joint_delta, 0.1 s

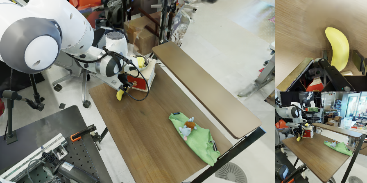R joints 24 49 4 -101 -9 151 10, 562 314 25, 1 0 -100, -44 90 -1, 50. Camera 336 -286 807, 30 55 -78, 88 -47 0

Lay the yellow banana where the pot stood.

R497454505478504474497501
